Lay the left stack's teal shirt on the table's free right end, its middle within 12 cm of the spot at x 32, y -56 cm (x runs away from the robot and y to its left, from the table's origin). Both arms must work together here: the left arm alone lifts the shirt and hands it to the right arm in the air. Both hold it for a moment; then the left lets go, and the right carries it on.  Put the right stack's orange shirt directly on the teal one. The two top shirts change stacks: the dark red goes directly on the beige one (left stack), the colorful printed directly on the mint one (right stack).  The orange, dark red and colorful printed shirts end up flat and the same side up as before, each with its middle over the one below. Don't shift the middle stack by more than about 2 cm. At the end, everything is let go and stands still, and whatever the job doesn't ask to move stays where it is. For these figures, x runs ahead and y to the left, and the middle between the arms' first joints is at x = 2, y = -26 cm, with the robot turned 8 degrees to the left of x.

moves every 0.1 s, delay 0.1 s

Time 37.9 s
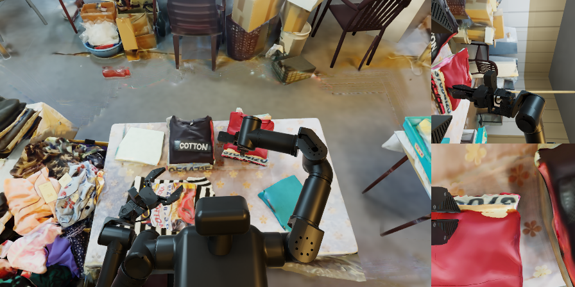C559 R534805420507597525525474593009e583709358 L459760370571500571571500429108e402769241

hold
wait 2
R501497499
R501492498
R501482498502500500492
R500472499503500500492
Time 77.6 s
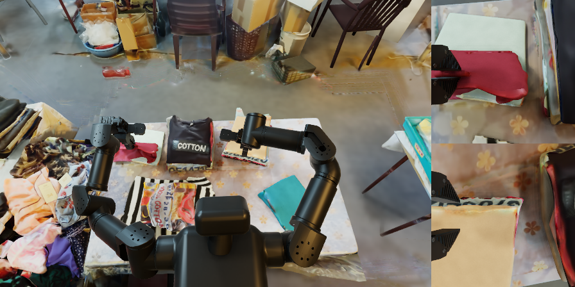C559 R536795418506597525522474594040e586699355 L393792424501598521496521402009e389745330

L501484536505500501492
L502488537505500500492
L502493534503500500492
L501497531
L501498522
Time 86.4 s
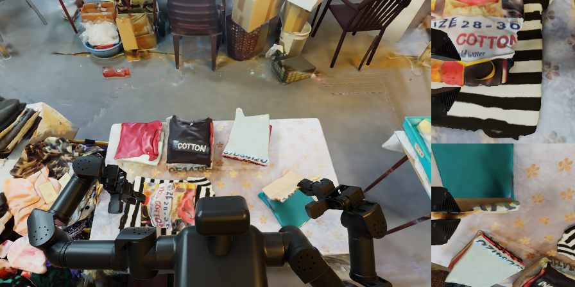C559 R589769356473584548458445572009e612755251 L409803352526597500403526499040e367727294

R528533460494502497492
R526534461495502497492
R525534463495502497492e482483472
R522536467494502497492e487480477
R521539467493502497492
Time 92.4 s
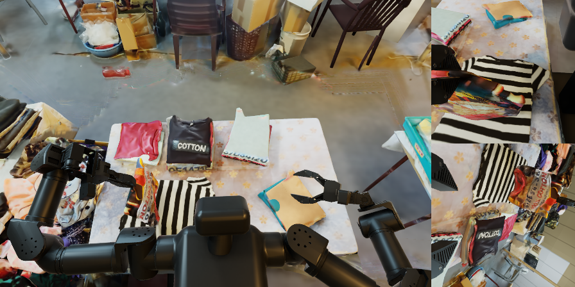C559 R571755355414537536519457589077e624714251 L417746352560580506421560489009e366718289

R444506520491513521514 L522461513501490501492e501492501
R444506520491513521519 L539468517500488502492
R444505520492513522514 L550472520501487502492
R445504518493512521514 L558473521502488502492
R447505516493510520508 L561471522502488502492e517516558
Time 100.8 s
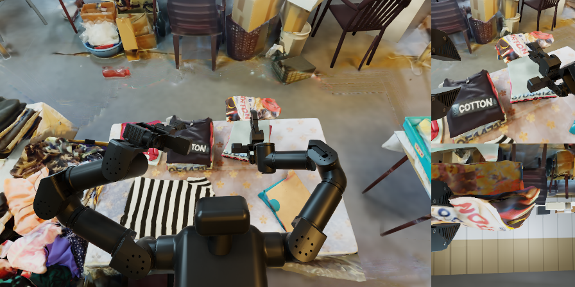C559 R544769457496504600501400504022e598715352 L466708386528574561469567432040e380698321

R502538499499501499490e494526502
R501534479497500500490
R501528467496500500490
R502528459495500500490
R502526457495500499490
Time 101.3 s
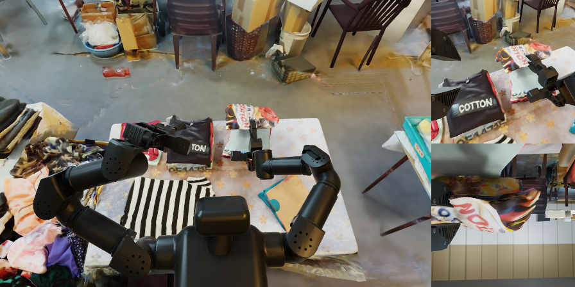C559 R545784451496507600500400507022e596724352 L466708386528574560469567432040e380698321

R502524463495500499490
R501524468495500500490
R501524475496500500490
R502524479496500500490
R502518486497500499490
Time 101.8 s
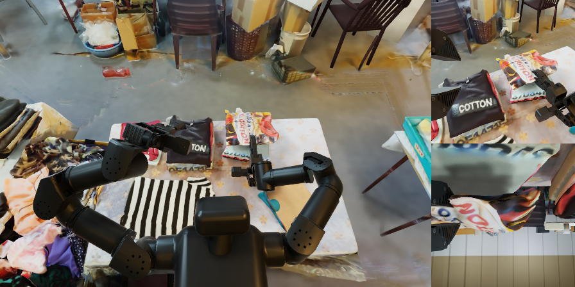C559 R545796435496515599500401515022e600729349 L466708386528574560469567432040e380698321

R502512490
R501505495e503506497
R500503498
hold
hold
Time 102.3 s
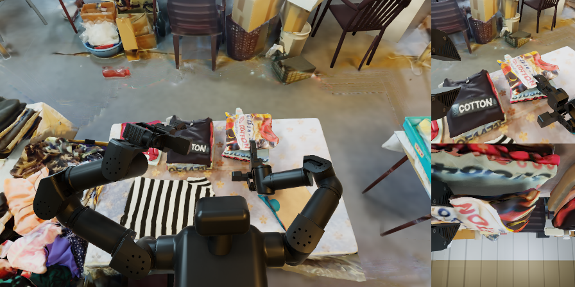C559 R545800431497517598499401517022e600731348 L466708386528574561469567432040e380698321

hold
R500499500499500500520
R501499499499500500520
R500497498498500500518
R501498497497500500508
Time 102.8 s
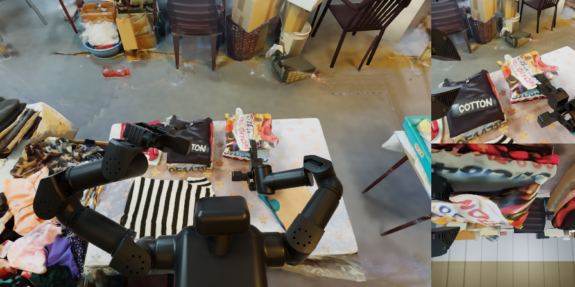C559 R545800431496518598499402518033e601731348 L466708386528574560469567432040e380698321

R500499492495500500500
R501501487493500500500
R500503478491500500500
R501503473489500500500
R500497471487501500500
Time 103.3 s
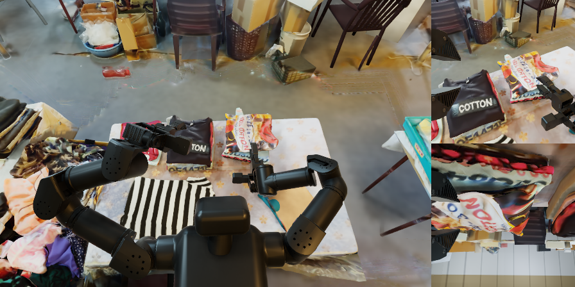C559 R546801424497529596499404529041e603727347 L466708386528574560469567432040e380698321

R500489472488503500500
R497478477486507502500
R496471481484511503500
R493460490485513503500
R492460494485514503500
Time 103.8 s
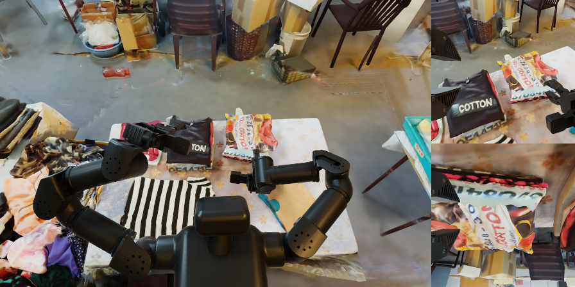C559 R547794410509555583506417555041e605720347 L466708386528574560469567432040e380698321

R494467499490511502500
R496476501494507501500e486466507
R499490500496503500500e492477503
R500494502
hold
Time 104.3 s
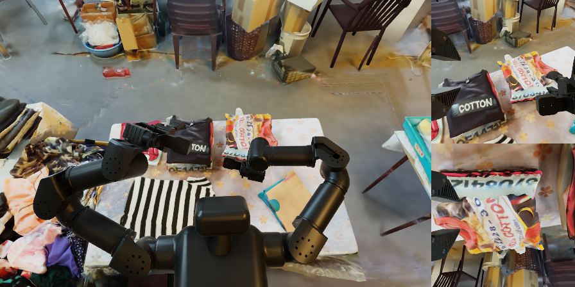C559 R545783409518567572517425565041e598708351 L466708386528574560469567432040e380698321

R500501498
hold
hold
hold
hold
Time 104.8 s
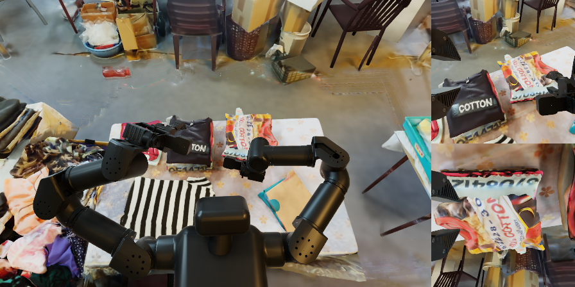C559 R546783409518567572516426565041e598708351 L466708386528574560469567432040e380698321

hold
hold
hold
hold
hold
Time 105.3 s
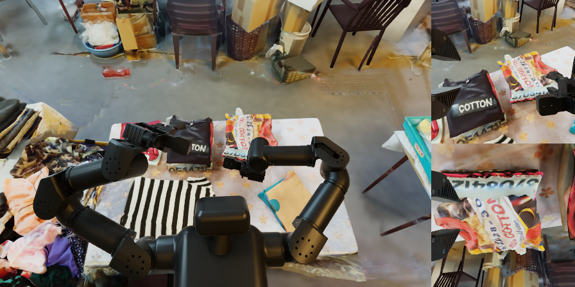C559 R546783409518567572516426565041e598708351 L466708386528574560469567432040e380698321

hold
hold
hold
hold
hold
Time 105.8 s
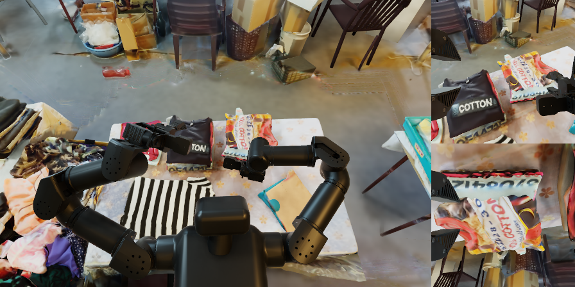C559 R546783409518567572516426565041e598708351 L466708386528574560469567432040e380698321

done
